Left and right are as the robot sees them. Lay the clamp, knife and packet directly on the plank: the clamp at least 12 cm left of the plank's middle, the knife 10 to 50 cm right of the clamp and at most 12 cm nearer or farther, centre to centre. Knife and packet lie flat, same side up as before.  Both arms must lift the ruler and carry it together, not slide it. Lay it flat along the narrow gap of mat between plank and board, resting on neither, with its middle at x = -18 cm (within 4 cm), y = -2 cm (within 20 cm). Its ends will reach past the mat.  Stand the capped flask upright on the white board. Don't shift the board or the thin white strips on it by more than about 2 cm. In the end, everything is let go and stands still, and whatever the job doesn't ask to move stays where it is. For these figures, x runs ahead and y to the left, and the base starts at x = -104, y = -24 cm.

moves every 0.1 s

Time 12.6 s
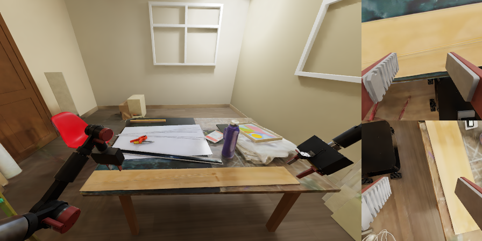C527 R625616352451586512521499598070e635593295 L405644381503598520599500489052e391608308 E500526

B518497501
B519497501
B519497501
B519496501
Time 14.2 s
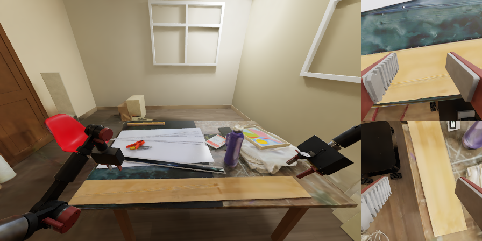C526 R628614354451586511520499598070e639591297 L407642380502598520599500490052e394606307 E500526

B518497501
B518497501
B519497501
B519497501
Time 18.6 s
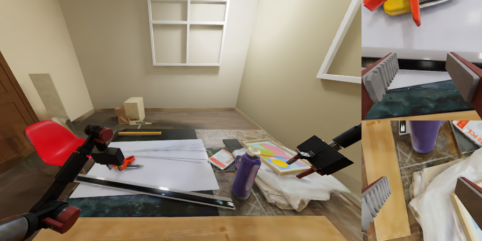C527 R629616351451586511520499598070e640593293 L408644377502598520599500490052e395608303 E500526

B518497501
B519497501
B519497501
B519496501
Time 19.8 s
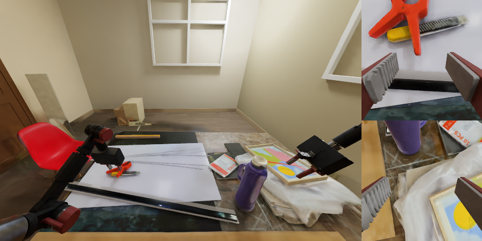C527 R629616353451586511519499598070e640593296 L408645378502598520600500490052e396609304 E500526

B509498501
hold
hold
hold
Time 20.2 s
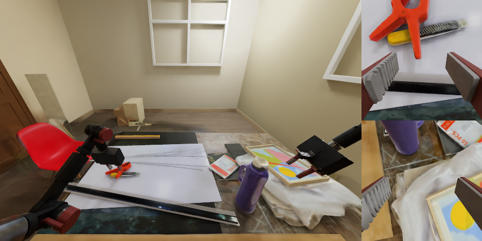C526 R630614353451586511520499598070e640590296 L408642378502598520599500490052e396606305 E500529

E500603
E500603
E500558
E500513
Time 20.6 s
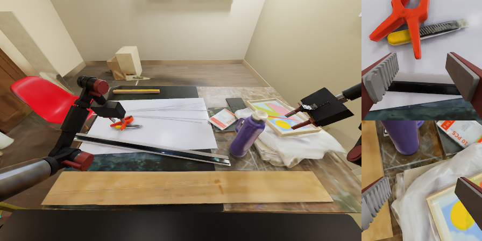C546 R630608347451586512521499598070e639585290 L409636376503598520599500489052e395600303 E500547

hold
hold
R498499500500500501500e497501501
R491497501502501504500e497505499
R482493503504503507500e498512495
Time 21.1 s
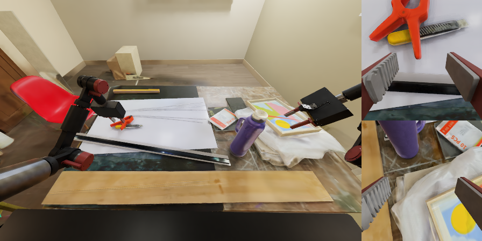C547 R627607348447584514522498597070e639587290 L409636376503598520599500489052e395600303 E500547

R476489502506504511500e497516493
R472484499507505514500e496520490
R470481494506505516500e497522488
R470478489506504518500e497523486
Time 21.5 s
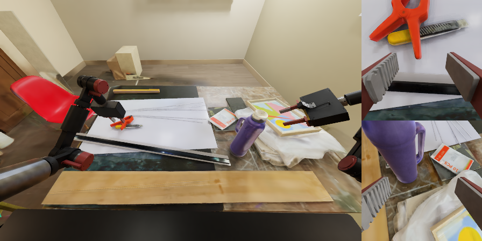C547 R614599346432569526531494595070e637595285 L409636376503598520599500489052e395600303 E500547

R472475483505503518500e496523485
R475475479503502517500e496520485
R479477477502501516500e497519485
R484480477502501514500e498516486
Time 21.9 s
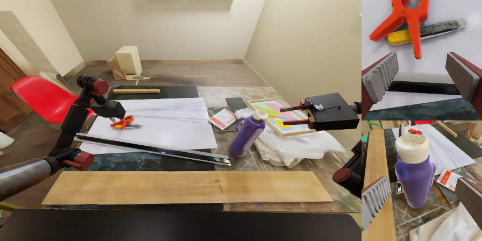C547 R604589338418548532535498594070e636603279 L409636376503598520599500489052e395600303 E500547

R489484481501500510500e498511489
R495492489500500505500e499505494
R498497496e500502498
hold
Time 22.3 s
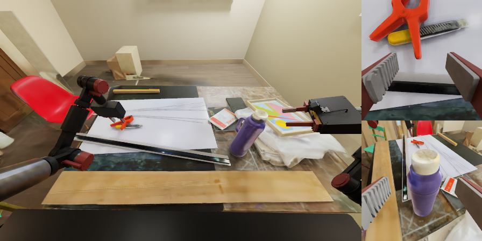C547 R602585334415542532535500593070e635606277 L409636376503598520599500489052e395600303 E500547

hold
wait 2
R496502503 L499504503500498500500
R492505505 L498508507500497500500
R490506505 L497509508499497500500
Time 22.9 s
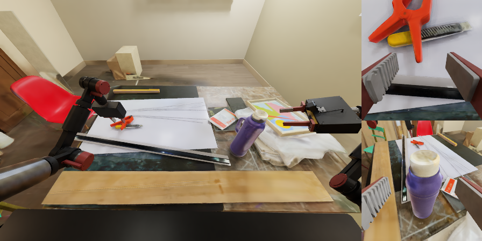C547 R600586335415542532536500593070e634607277 L408638378502598520600500491052e396600303 E500547

R489505505 L497509508500497500500
R489505505 L498509507500497500495
R490505505 L498509507500496500495
R490505504 L498510507500496500500
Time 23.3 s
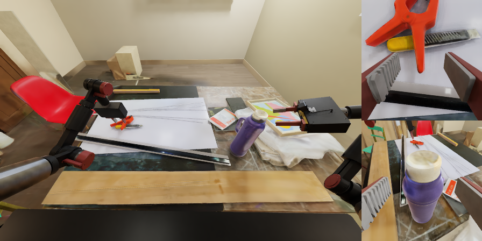C547 R595589337415542532536500593070e631609277 L408642382501598520600500496048e396599304 E500547

R489505504 L498510507500497500500
R489505504 L498510507500497500500
R490505504 L498509506500497500500
R489506504 L499510506500498500495
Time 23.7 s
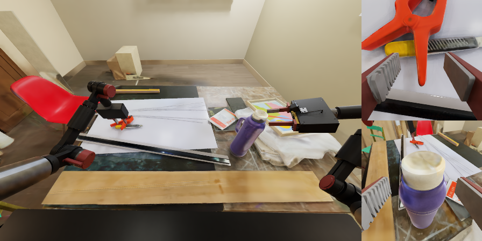C547 R591591339415542532536500593070e628611277 L407647384500598520600500501046e397599304 E500547

R489505504 L499511505500498500495
R489505504 L499511504500499500495
R489505504 L499510504
R489505504 L499511504
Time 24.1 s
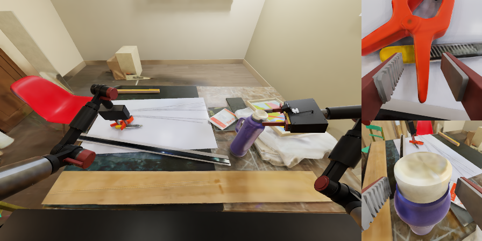C547 R586593341415542532536500593070e625613277 L406652386500598520600500503041e397598304 E500547

R489505504 L500512504
R489505503 L500511503500500500495
R489505503 L500511502500500500495
R494503502500499500460 L500506501500500500461
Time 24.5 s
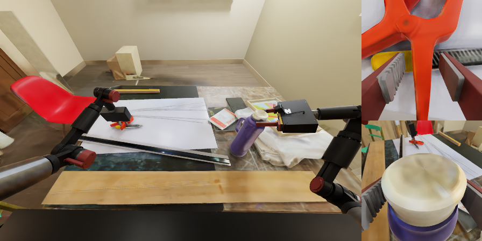C547 R582595343415542532535500593068e623615277 L406656388500598520600500503032e398599304 E500547

R499501501500499500460 L500501501500500500463
R500500500500500500460 L500500501500500500473
R500500500500500500460 L500500500500500500479
R500500500500500500460 L500500500500500500479
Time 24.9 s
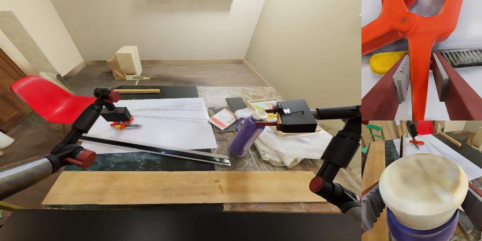C547 R581596343415542532535500594065e622614277 L406657388500598520600500503021e398598304 E500547

L500500500500500500479
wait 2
R500494500 L500494500
R500489500 L500489500
R500487500 L500489499
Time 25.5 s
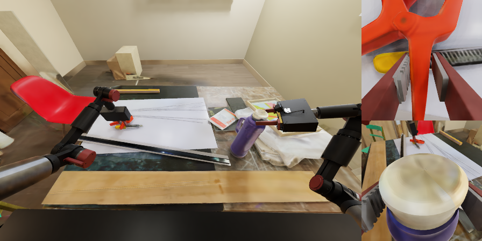C547 R581594343415543531535501594065e622613278 L406654388499598520600500502021e398598305 E500547

R500485500 L500488500
R500485500 L500488500
R500486500 L500488500
R500486500 L500488500
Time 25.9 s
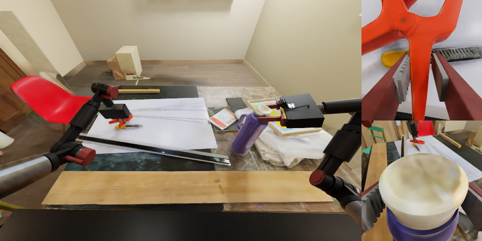C547 R581588343415542531535501594065e623610282 L407650388499598520600500502021e398596305 E500547

R500486500 L500488501
R499491500 L500492501
R499497500 L500495500
L500496500
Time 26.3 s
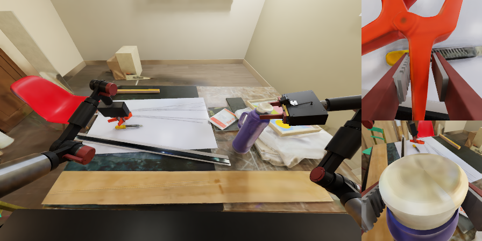C547 R581586343415542531535501594065e623609283 L407646388499598520600500502021e398595306 E500547

L500496500
L500496500
L500495500
L500497500
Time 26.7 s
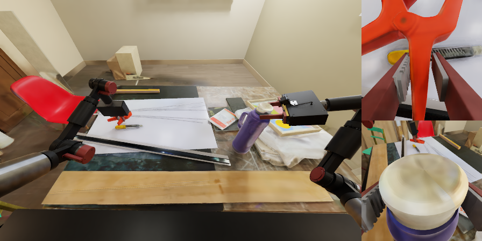C547 R581586343415542531535501594065e623609283 L407645388500598520600500502021e398595306 E500547

hold
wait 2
R495500502 L499500495500502500490
R489500504500501500490 L497500489500503499490
R487500504500502500490 L496500487501504499490
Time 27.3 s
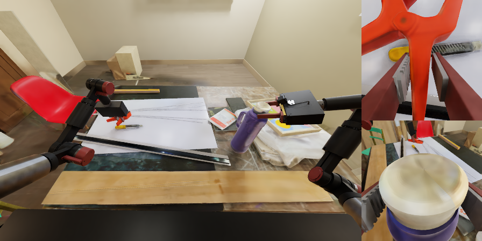C547 R578586344415542532536501593065e621609284 L406644385501598521600499499021e396597305 E500547

R487500504 L496501486501504500490
R487500504500502500490 L496502486500503500490
R488500504 L496502487500503500490
R488500504 L496501487500504500490
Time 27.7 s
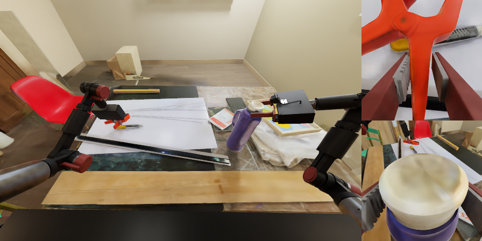C547 R573586346416542534538501592065e618611284 L404644379502598521600499493021e393603301 E500547

R487500504500501500490 L496501487500504500490
R486500504500502500490 L497501487501504500490
R488500504 L497501487501503500490
R488500504500501500490 L496501487500503499490
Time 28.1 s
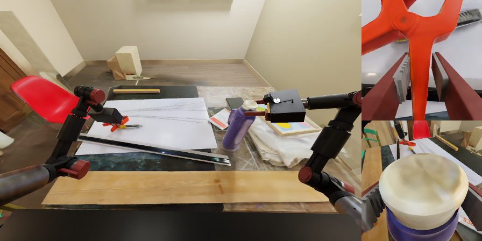C547 R568586348417542536540501592065e615611285 L403645374504597522599499488021e391607297 E500547

R487500504500502500490 L496501487500504499490
R487500504 L496501487500504500490
R487500504500501500490 L496501487500504500490
R487500504500502500490 L496501487501504500490
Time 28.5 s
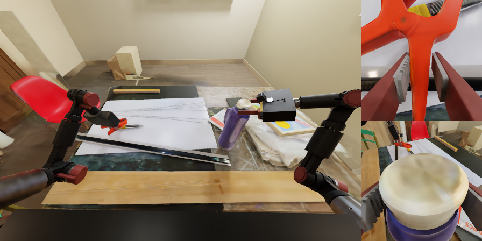C547 R562586350418542538542501591065e611612285 L401645368506597523598498482021e388610293 E500547

R488500504 L497501487501503500490
R488500504500501500490 L497501487500503500490
R487500504500502500490 L496500488500504500490
R487500504 L496500487501504499490
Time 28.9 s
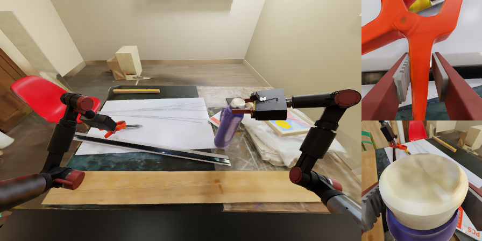C547 R557586351419543540545501590065e608613286 L400645363508597523597498476021e385613289 E500547

R487500504500501500490 L497501487501503499490
R487499504500502500490 L496501487500503500490
R488499504 L496501487500504500490
R488500504500501500490 L497501487500504500490
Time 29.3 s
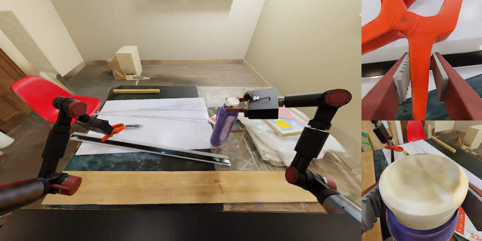C547 R551586353420543542546501589065e605613286 L398645357510597523596498471021e383616285 E500547

R487500504500502500490 L497501487501504500490
R486500504 L496500487501504500490
R487500504501501500490 L496501487500503499490
R488500504 L497501488500503499490
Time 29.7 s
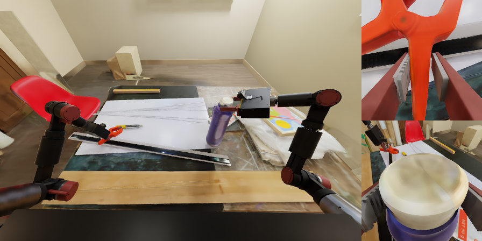C547 R546586355421542544548500588065e601614286 L396645352512596524594497466021e381618281 E500547

R488500504500502500490 L497501487500504500490
R487500504 L496500487501504500490
R487499504 L496500487501504500490
R487499504500502500490 L496501486500504500490
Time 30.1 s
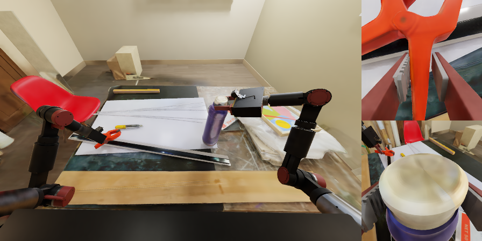C547 R540587357422542545550501586065e598614287 L395645346513596524592497460021e378620276 E500547

R488500504 L497501487500503500490
R487500504 L497501487500503500490
R487500504500501500490 L496501487501504499490
R487500504500502500490 L496501487501504499490
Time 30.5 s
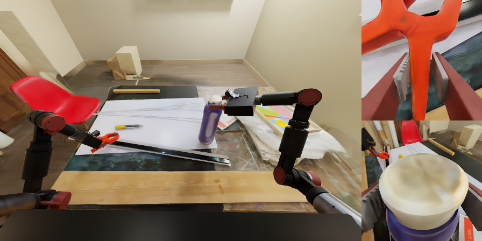C547 R535587359423543547552501585065e594614287 L393646340515596524589497455021e376622272 E500547

R487500504 L497500487500503500490
R487499504500502500490 L497500487500503500490
R487499504 L497501487501504500490
R487500504 L496501487501504500490
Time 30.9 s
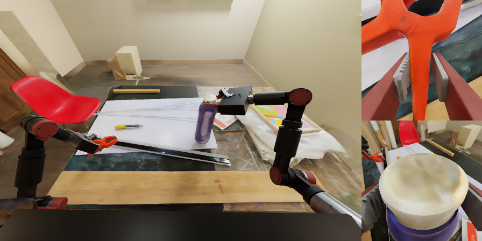C547 R529587361424543549554501584065e591614287 L391646335517595524587497451021e374623267 E500547

R488500504500501500490 L496500487500504500490
R488499504500502500490 L497500487500504500490
R487500504 L497501487500503499490
R487500504500502500490 L496501487500503499490
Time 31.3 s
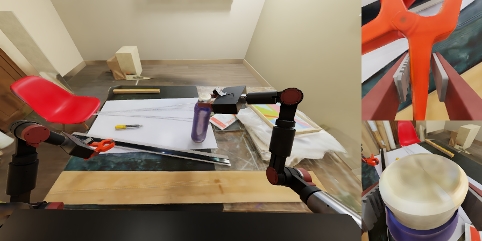C547 R524587363425543550556501583065e587613288 L390646329519595524584497446021e373624263 E500547

R488499504 L497501487501504500490
R487499504 L497501487501504500490
R487500504500502500490 L496501487500504500490
R487500504 L496500487500504500490
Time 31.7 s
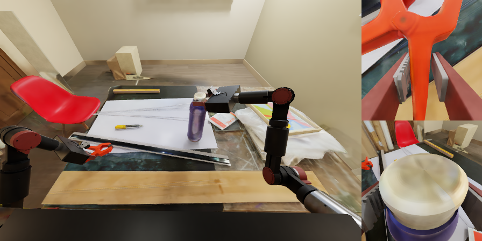C547 R519587365426543552558501581065e584613288 L388646324521595524581497441021e371625257 E500547

R488500504 L497500487500503500490
R488500504501502500490 L497500487501503500490
R487499504 L497501487501504499490
R487499503 L497501487500504499490
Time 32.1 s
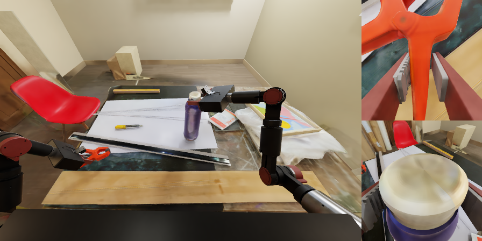C547 R513587367427542554560500580065e581613288 L387646318523595523577497437021e370626252 E500547

R487500504500502500490 L496500487500504500490
R487500504 L496500487501504500490
R487499504 L497500487501503500490
R488499504500501500490 L497501487500503500490
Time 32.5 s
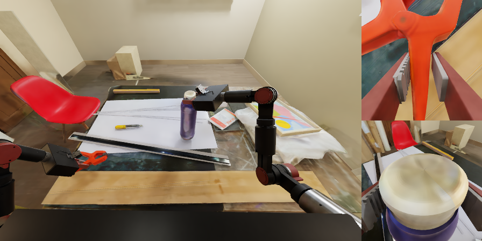C547 R508587369428543555561500579065e577612288 L385647312524594523574498433021e369626248 E500547

R487499504500502500490 L497501487500504500490
R487500504e486497498 L497500487500504499490
R487500504500502500490 L497500487500503499490
R486499504 L496501487501503500490
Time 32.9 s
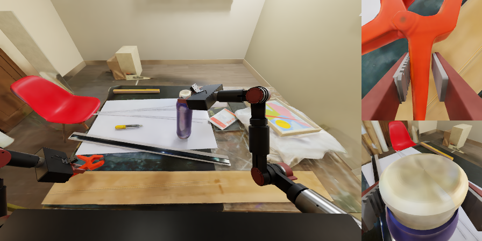C547 R502588371430543557564501577065e572611287 L383647307526594522570498429021e369627243 E500547

R487499503 L496501487501504500490
R488499504500501500490 L497500487500504500490
R487500504500502500490 L497500487500504500490e504502493
R487500504 L497501487501504499490e505502492
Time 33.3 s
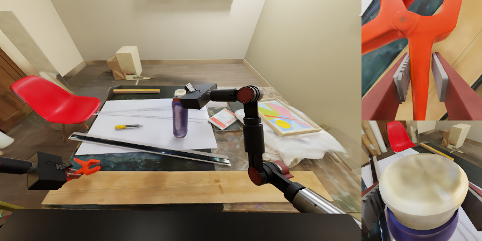C547 R497588373431543559565501576065e569609288 L381647301527594522565498424021e369627239 E500547

R488499504500502500490 L497501488501503499490
R488499504 L497500487500503500490
R486499503 L497500486500504500490
R487500504501502500490e486496496 L496500487500504500490
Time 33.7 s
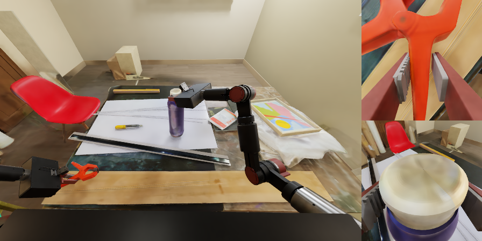C547 R492588375433543560567501574065e565607288 L380647296529593521561498421021e370627234 E500547

R488500504e486497495 L497500488500503500490
R487500503 L497501487501503499490
R487499504500501500490 L497501487501504499490
R487499504500502500490 L497501487500504500490
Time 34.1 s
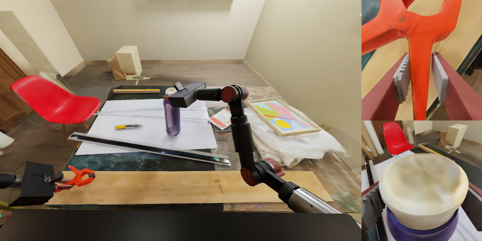C547 R486588377434543562569501573065e561606287 L378647290531593520557499418021e370627229 E500547

R487499504 L497502487500504500490
R487499504500501500490 L497505489501503500490
R488499504500502500490e486494496 L498508491501503500490
R488499503e486494495 L499511494
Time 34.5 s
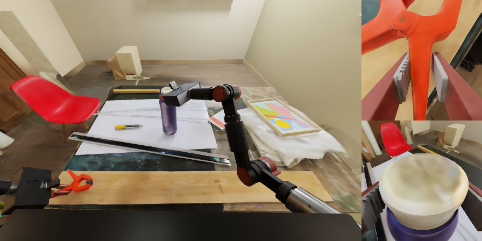C547 R481588379435543563570501571065e557604286 L377650286532593520552500415021e372627224 E500547

R487500503500501500490 L499512496e510503494
R489504503 L499512498e510503496
R491507503501501500490 L500513500
R495510502 L500512500
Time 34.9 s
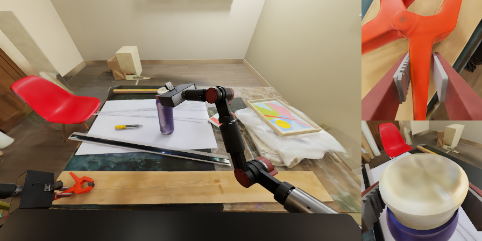C547 R477591380436542564571501570065e554603285 L376655285532593520552500415021e375628221 E500547

R499512500 L500511500
R500510500 L500509500
R500508500 L500507499
R500507500 L500504499500500500530
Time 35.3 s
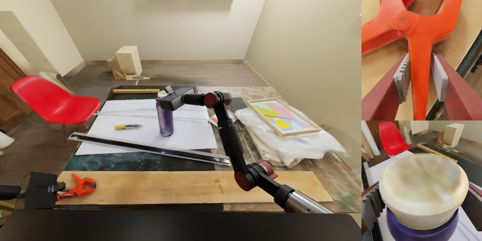C547 R476595380436542565571501570065e554605283 L377659285532593520552500415023e377629219 E500547

R500507500 L500501500499500499530
R500504500500500500514 L500500500500500500524
R500501500500500499505 L501499500500500500511
hold
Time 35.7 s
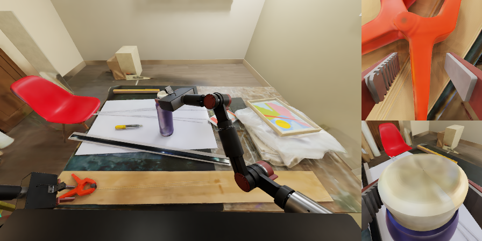C547 R476595380436541565571500570071e554606283 L377659285532593519552499415050e377629219 E500547

hold
hold
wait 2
L498495499
L497490498
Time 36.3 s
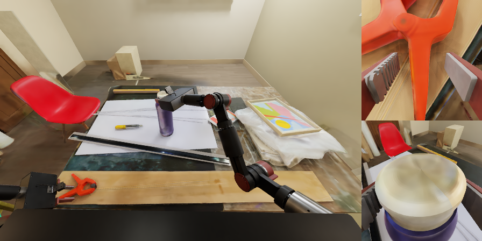C547 R476595380436541565571500570070e554606283 L376658284533593519552499415050e376628220 E500547

R504498496 L497488498
R507495493e497503494 L497488498
R509493492e497503494 L496487499
R510494492 L496487498e497500510
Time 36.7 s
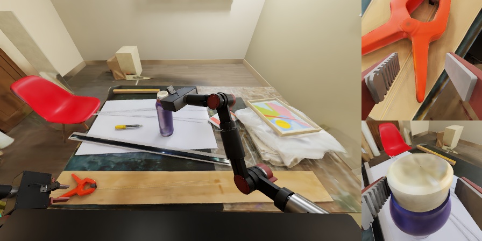C547 R479592377436541565571500570070e554607281 L375653284533593519552499415050e373628222 E500547

R509494492 L496487498e497500510
R507495493 L497489499
R508495493 L497489498
R509494492 L497487498
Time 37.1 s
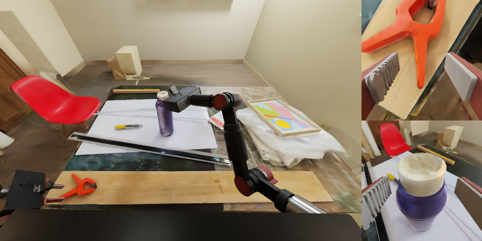C547 R482590374436541565571500570070e555608280 L373648283533593519552499415050e371627226 E500547

R509494492 L497487498
R508495493 L497489498
R509496494 L498494499
R510495494
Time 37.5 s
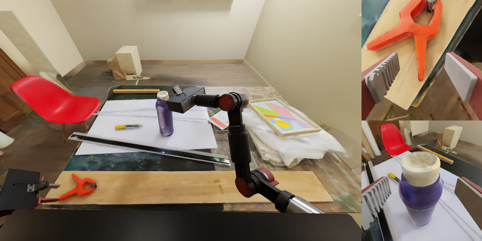C547 R486588370436541565571499570070e555609280 L372644282533593519552499415050e369626228 E500547

R510495495
R510495496
R511496497 Le497497494
R512496497 Le496497494
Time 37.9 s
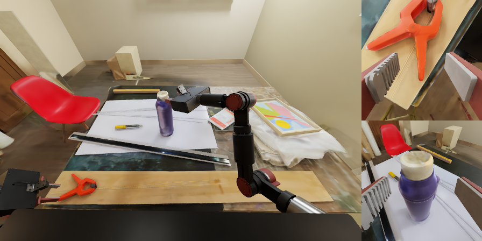C547 R491586369436541565571500570070e557610280 L372644282533593519552499415050e369626227 E500547

R507498498
R506498500
R508497499
R508497499
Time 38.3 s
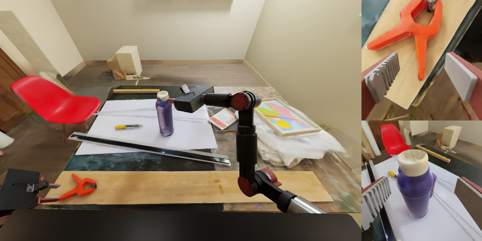C547 R494585368436541565571500570070e558611280 L372644282533593519552499415050e368626227 E500547

R507498500
R507498500
R506498499
R506498500
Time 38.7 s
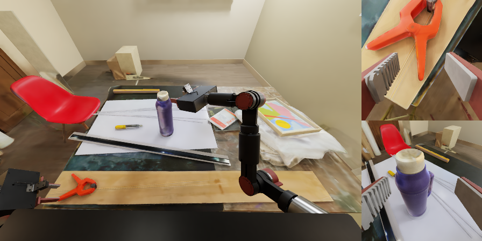C547 R497585368436541565571500570070e559611281 L372644282533593519552499415050e368626227 E500547

R505499500
R505499500
R505499500
R504498500
